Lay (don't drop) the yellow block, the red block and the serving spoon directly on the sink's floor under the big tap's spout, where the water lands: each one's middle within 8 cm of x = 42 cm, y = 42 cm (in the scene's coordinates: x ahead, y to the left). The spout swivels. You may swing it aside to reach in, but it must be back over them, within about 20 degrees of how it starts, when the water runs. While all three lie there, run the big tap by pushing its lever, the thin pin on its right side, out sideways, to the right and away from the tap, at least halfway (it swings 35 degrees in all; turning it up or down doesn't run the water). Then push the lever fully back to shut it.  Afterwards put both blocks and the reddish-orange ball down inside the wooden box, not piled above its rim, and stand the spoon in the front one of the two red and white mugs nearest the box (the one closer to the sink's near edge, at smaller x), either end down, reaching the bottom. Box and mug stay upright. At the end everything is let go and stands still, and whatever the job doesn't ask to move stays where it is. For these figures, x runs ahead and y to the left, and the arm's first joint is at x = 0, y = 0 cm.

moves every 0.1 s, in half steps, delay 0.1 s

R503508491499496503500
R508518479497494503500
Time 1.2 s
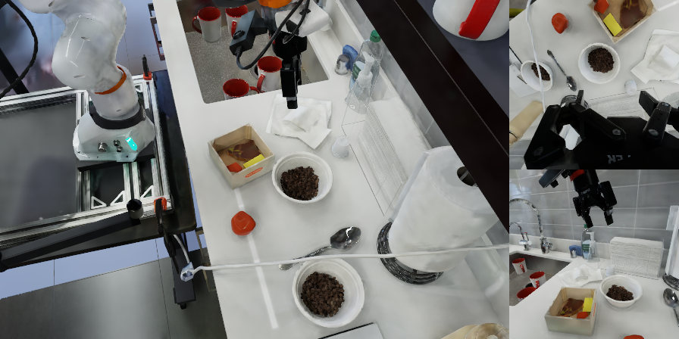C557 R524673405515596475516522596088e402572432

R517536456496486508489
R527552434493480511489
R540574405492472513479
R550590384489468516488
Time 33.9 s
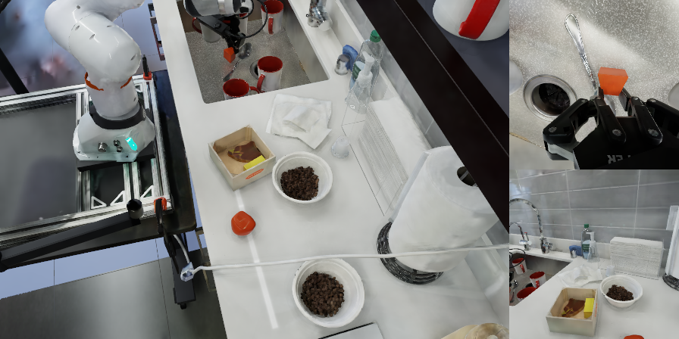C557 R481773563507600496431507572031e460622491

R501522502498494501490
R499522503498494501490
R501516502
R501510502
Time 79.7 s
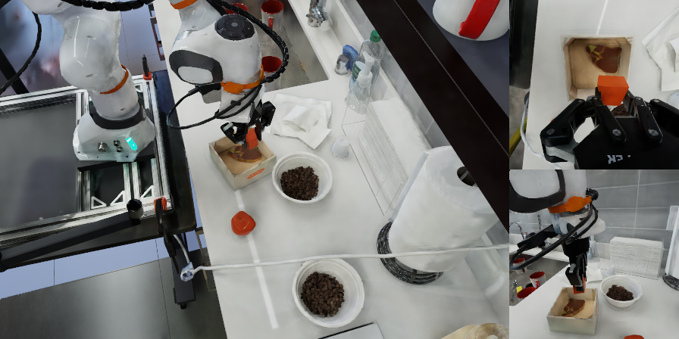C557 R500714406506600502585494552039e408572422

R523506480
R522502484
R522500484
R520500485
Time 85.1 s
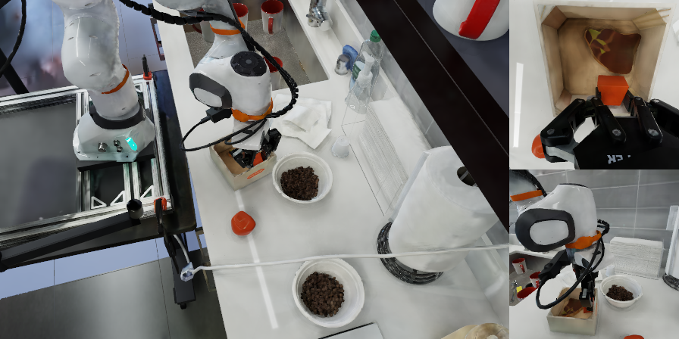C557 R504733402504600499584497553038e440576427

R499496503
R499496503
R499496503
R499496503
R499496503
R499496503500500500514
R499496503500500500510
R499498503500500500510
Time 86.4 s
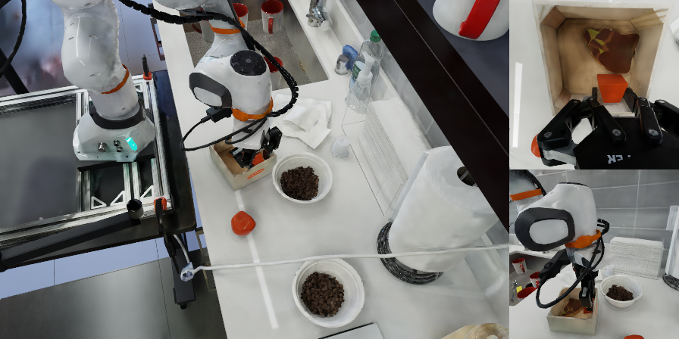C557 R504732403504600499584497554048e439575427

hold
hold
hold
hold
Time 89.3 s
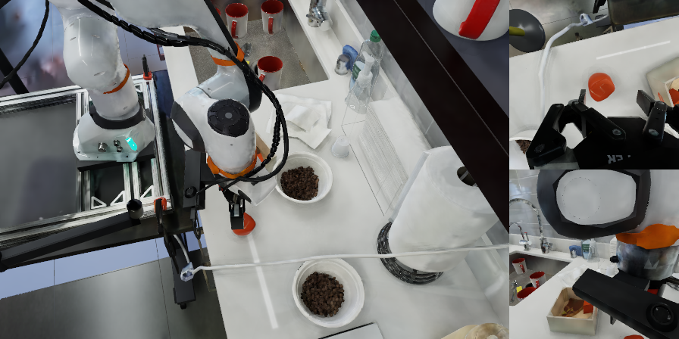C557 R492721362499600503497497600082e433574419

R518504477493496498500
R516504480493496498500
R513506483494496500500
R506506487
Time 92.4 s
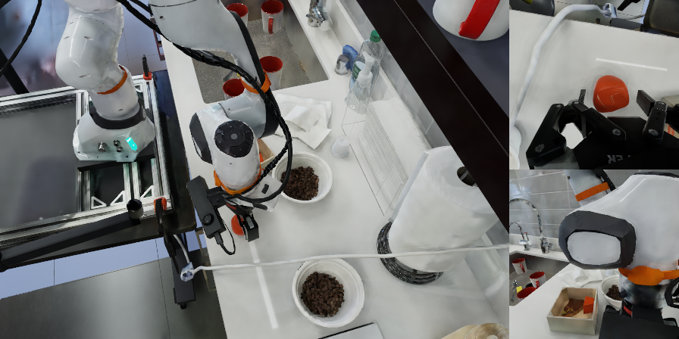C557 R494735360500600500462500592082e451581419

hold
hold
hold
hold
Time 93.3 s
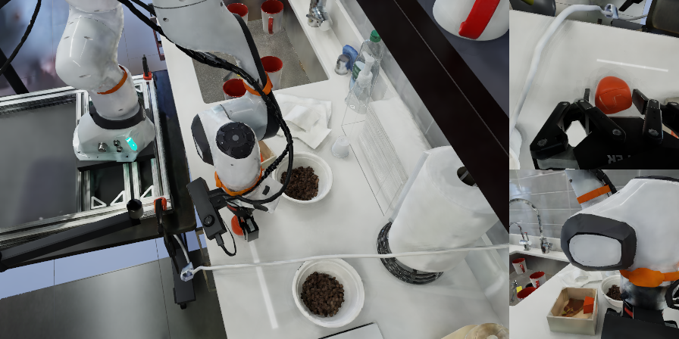C557 R494736360500600500462500592061e452582419

R499498503500500500460
R499498503500500500460
R497500503500500500460
R497500503500500500460
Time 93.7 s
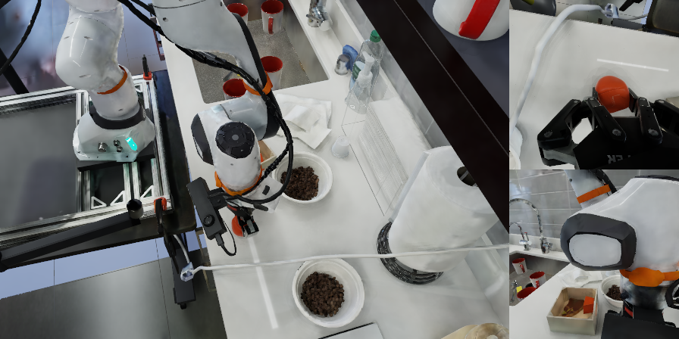C557 R494736360500600500462500592048e452582419

R497500503500500500460
R497500503
R497500503
R497500503
R497500503
R497500503
R497500503
R497500503
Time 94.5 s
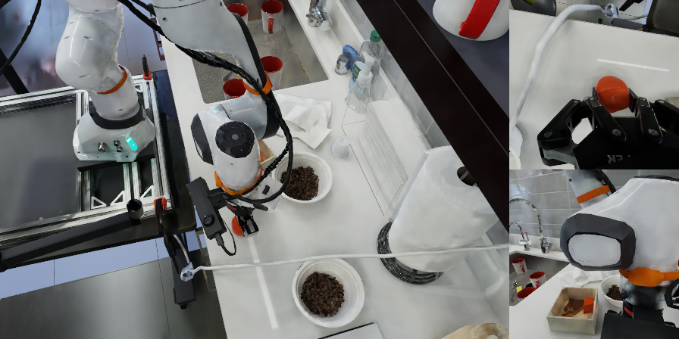C557 R494736360501600499462501592048e452582419

R497500503
R497500503
R497500503
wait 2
R499480503
R499462503
R501432504
R506406506
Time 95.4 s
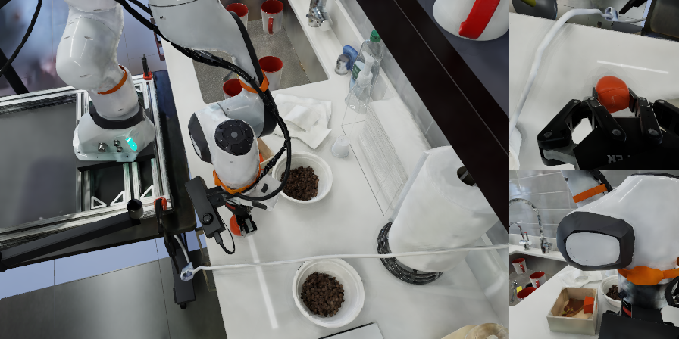C557 R493733359499600498460501592048e447580419

R509394527503500497490
R506392549504498494490
R499404587504494494490
R493416614504492492490
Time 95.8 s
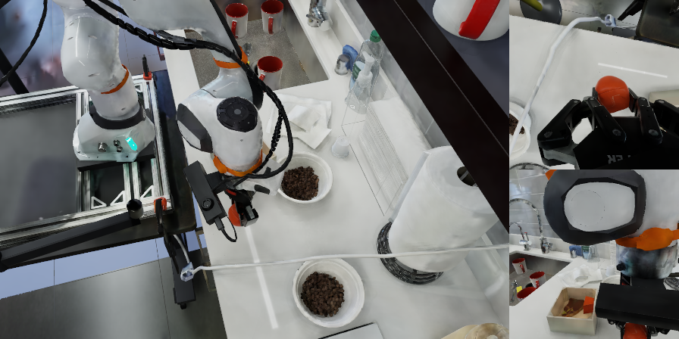C557 R493720363498600496457503590048e430575419

R490422640502488493490
R486422656497486492490
R483440653496486493490
R478456644496488495490
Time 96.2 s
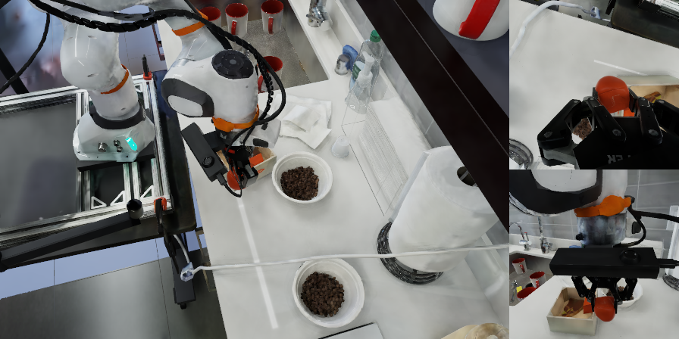C557 R492712386500600495449504586048e408573418

R478496606497494497490
R482528571
R489536535
R501534515
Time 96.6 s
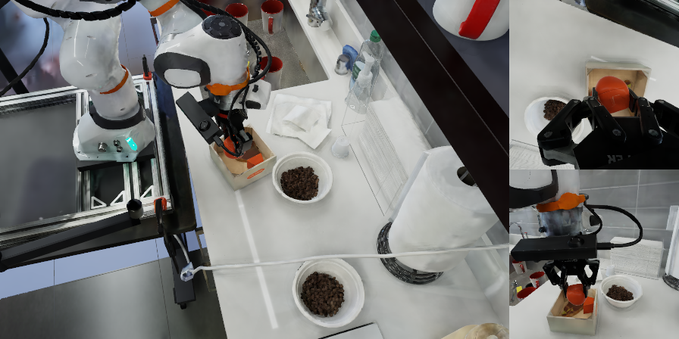C557 R488713403502600495445505583048e398573419

R508522499
R513512489
R515506487
R516502486
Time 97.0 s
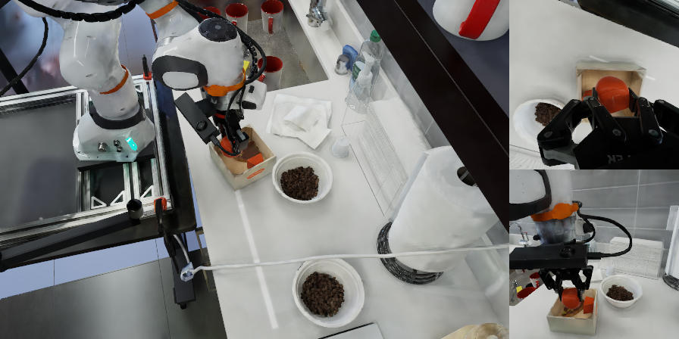C557 R487716404502600496445505584048e399573420

R516502486
R516502486
R514502485
R513500487
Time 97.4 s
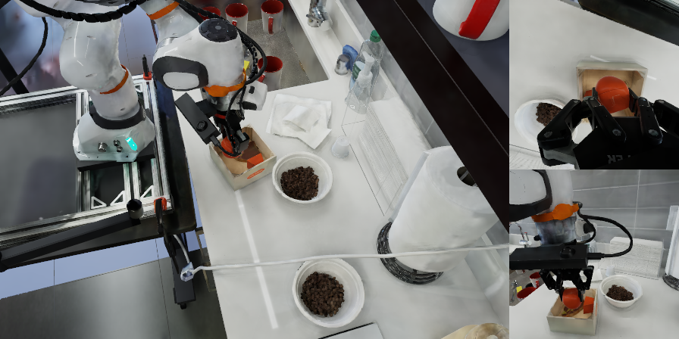C557 R488716403502600495446506584048e401573420

R510500491
R505500496
hold
hold
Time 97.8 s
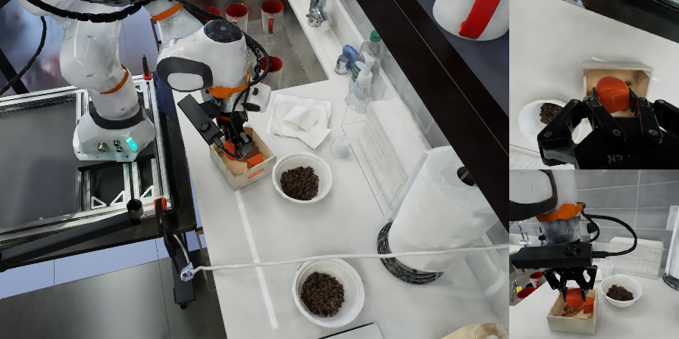C557 R489716402501600493447506584048e403572420

hold
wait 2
R502514499
R504530499501502497490
R501546497
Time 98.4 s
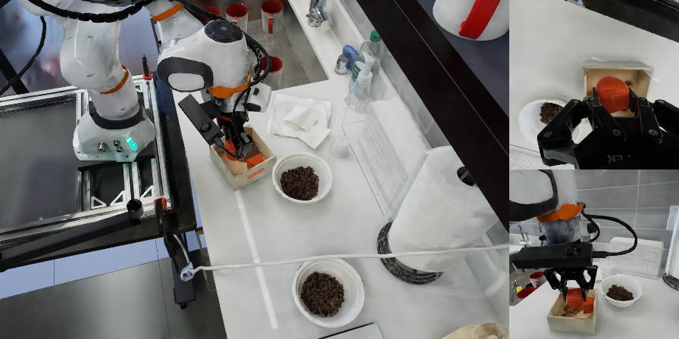C557 R490717402503600493447507584048e406572420

R494560496
R492566496
R492566496
R492564496
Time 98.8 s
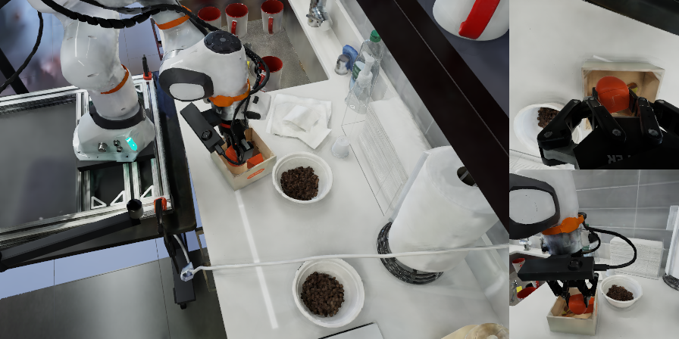C557 R490724402503600493447508585048e416572421

R492560496
R494550496
R494540494
R495526491
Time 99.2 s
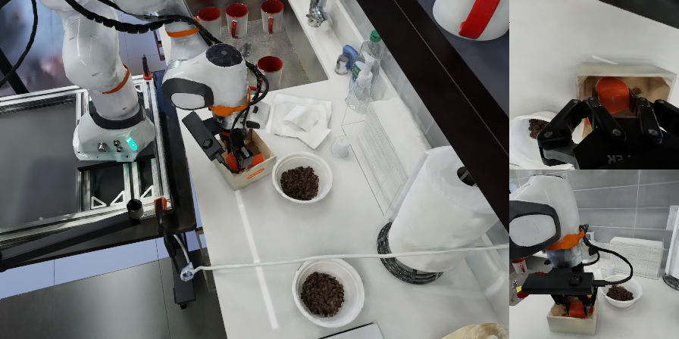C557 R489732403503600494448507585048e427573422

R497514491
R499506490
R499502492
R499500492
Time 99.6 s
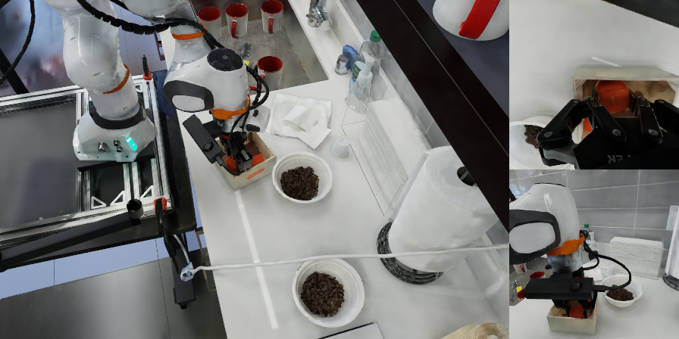C557 R489733402502600493448507585048e431573423

R497500492
R498502494
hold
hold
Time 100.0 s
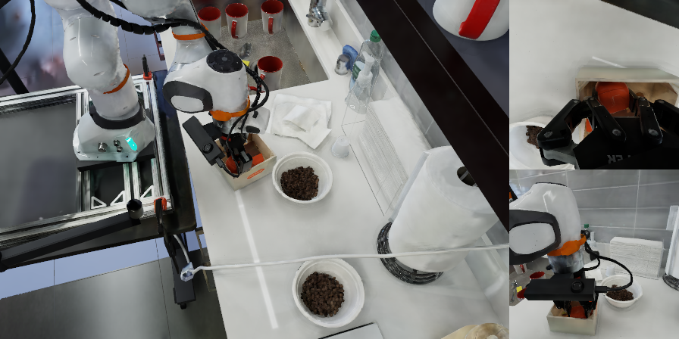C557 R489733401503600494448507585048e431573423

hold
R498500501500500500514
R498500501500500500510
R500500500500500500510
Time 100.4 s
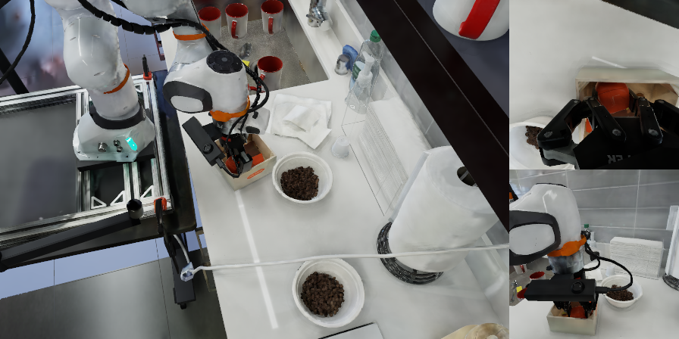C557 R489734401502600494447507585053e432574423

hold
hold
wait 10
R499480503
R499460504
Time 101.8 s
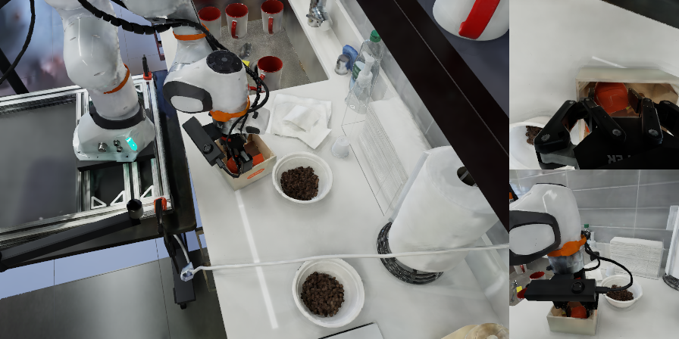C557 R489734401502600494447507584058e430573423

R500428506
R499398504
R498376526503500497500
R497364549503498497500
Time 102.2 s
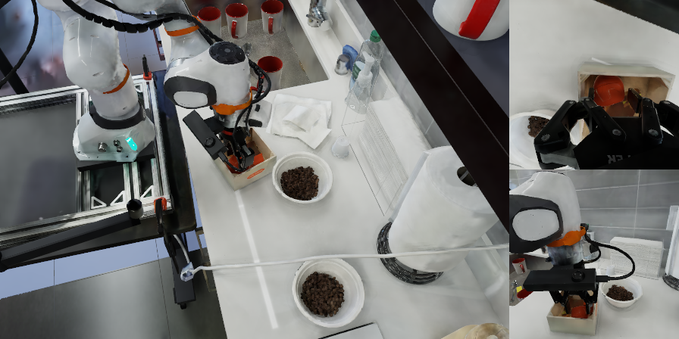C557 R490725403501600494445506583058e418572421

R493394599505490496500
R486430637505484496500
R480466669506480498500
R478490682507480502500
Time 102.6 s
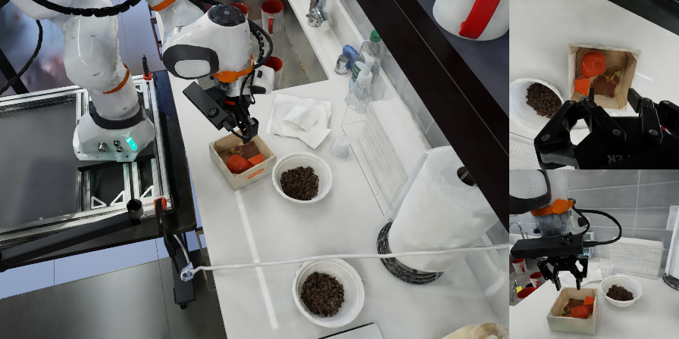C557 R492713419504600497438505578058e401573418

R480498681505478503500
R483502676505478503500
R488506673504478501500
R493514671504480501500
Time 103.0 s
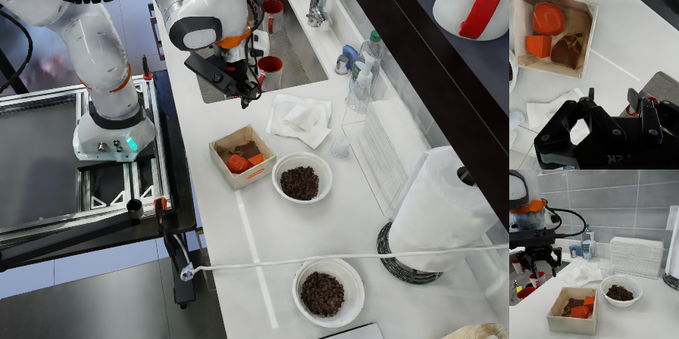C557 R489713448504600502427502568058e403573418

R497524668504480499500
R503530668502480499500
R507538668501478497500
R512546669501478496500
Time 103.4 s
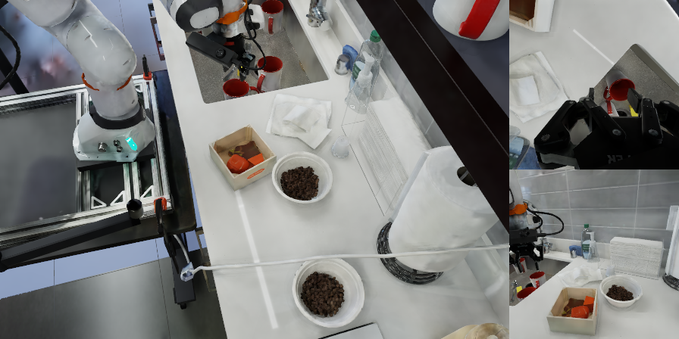C557 R487715474505600507418500558058e413572424

R512554671503478495500
R512562671502478493500
R514568670502476493500
R514570670502476493500
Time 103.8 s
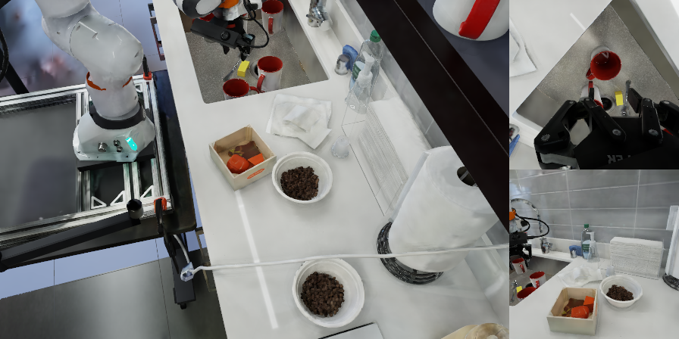C557 R487722500508599511412502548058e425573442

R515572672504476492500
R515574672504476492500
R516586663503478495500
R519598652501480497500
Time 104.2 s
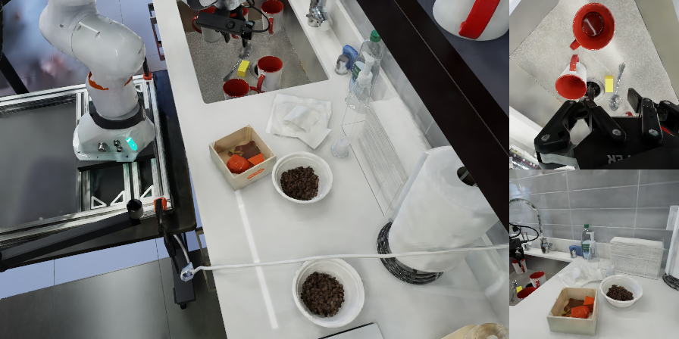C557 R487731524510598514407505536058e434580462

R523618625498488501500
R526634603495492504500
R526642580492496507500
R525644568492500509500
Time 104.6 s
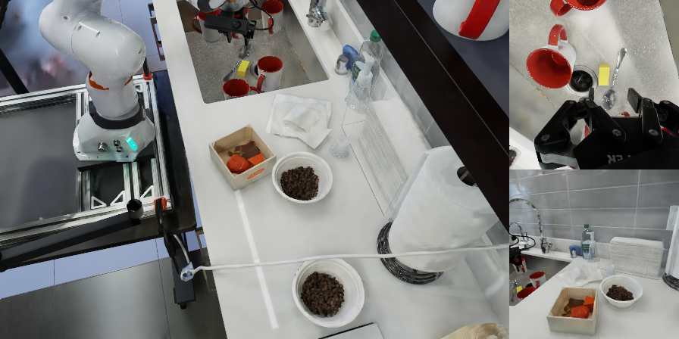C557 R488748538508599512405504530058e442593478

R521630552492500509500
R516614541493502511500
R513582532495502510500
R509556527496502508500e523552526
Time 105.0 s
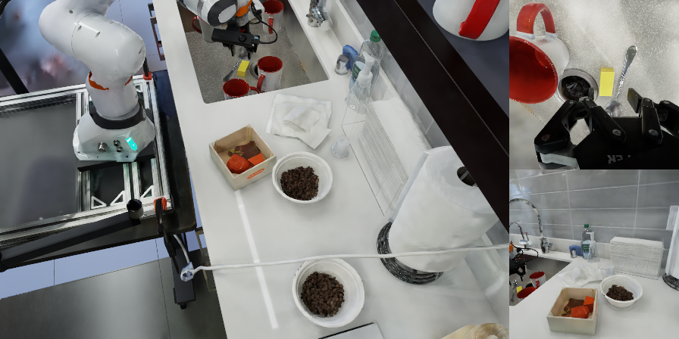C557 R490766542505600508404503529058e449607489

R507526521498502507500e515528512
R504506518500502506500
R503496514500502506500
R500492513500502506500
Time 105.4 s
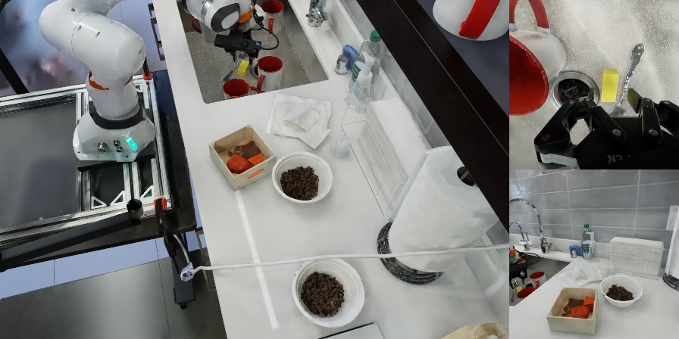C557 R491770544505600507404503529058e450612492

R499492511500502506500
R499492509500502506500
R499494509
R499494504
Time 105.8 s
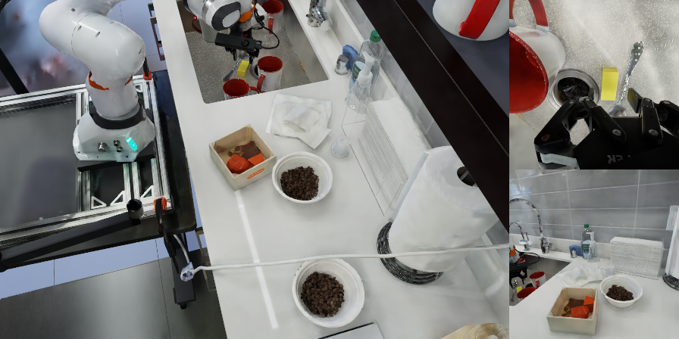C557 R491770545503600507405501530058e451612492

R499496503
hold
R497496499
R497496499
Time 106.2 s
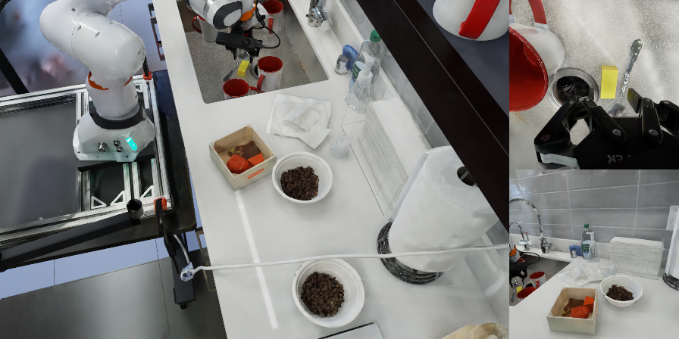C557 R491770545502600507405500530058e451612491

R497496499
R499496498
R499496498
R499496498
R499496498
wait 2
R499498496
R499500496
R499500496
R499518498
R500534500
R501550504
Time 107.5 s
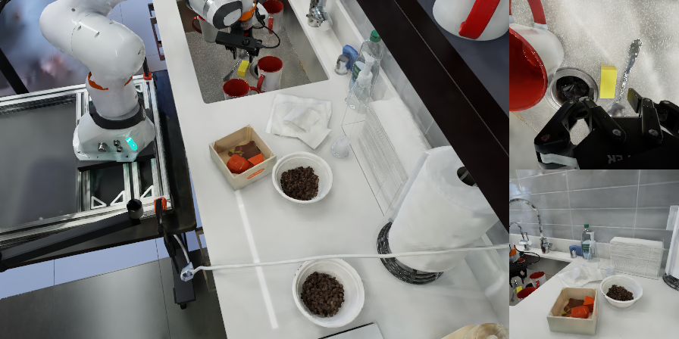C557 R491770545502600507405500530058e452612491

R503564508
R506564513
R512558517
R515544520
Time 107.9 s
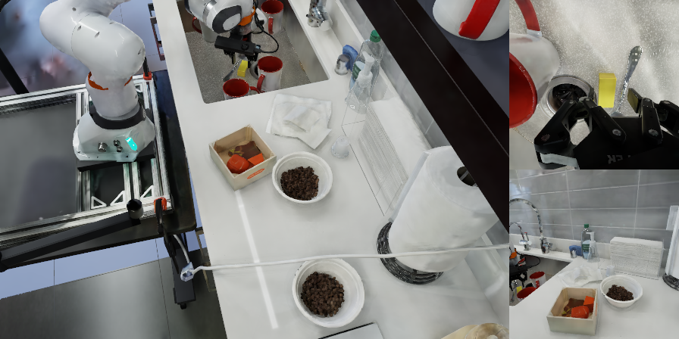C557 R489775543500600505405499530058e452615493

R516534522505502496500
R515526520504500494500
R515522520504500494500
R513520519504500494500
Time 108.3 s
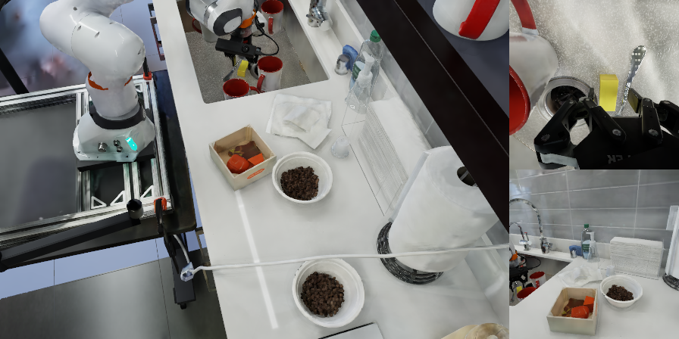C557 R489777544500600505405499530058e453617494

R512522517505500496500
R509520514
R505516509
R504510505
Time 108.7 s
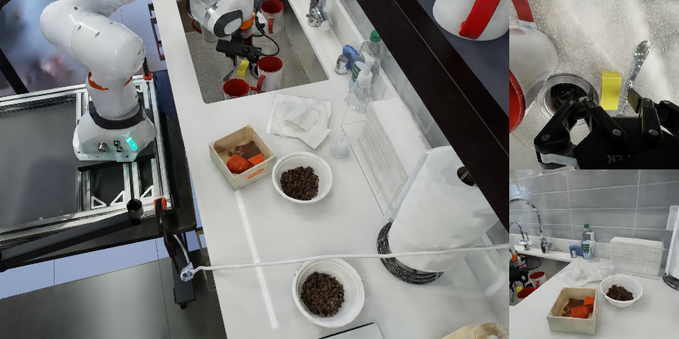C557 R491779545502600506405500530058e453619494

R503502503
R503496501
R502494499
R499494498
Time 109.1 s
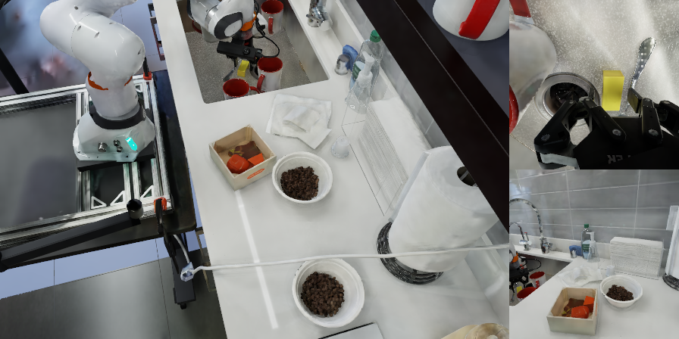C557 R491780546502600507405500531058e454621495

R497496497
R497496497
R497496497
R497496497
R497496497
R497496497
R497496497498500501460
R497496497498500501460
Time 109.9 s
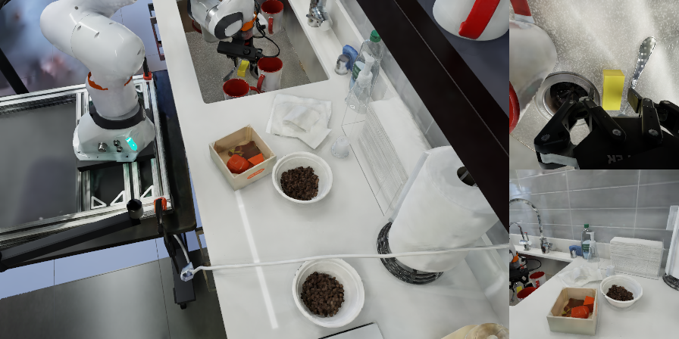C557 R491780546502600507405500530055e454621495

R497496497498500501460
R497496497498500501460
R497496497498500501464
R497496497498500501471
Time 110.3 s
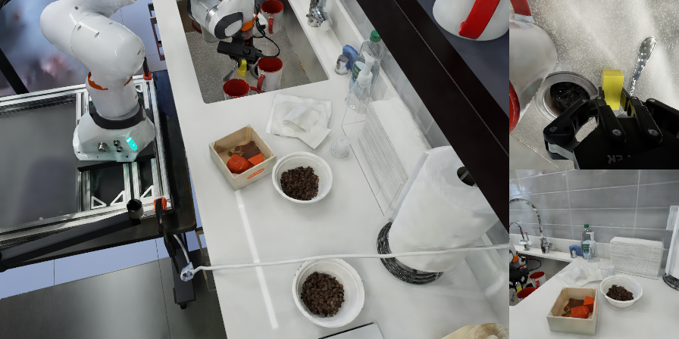C557 R491780546502600507405500530029e454621495

R497496497498500501471
R499498496498500501471
R499498498
hold
